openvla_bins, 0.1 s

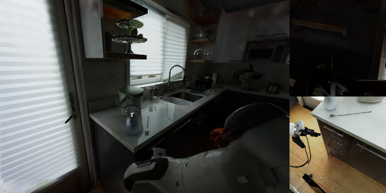R 24 429 705, -23 49 84, -76 45 -47, 89. Camera 466, 2 -96 -28

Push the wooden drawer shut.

done
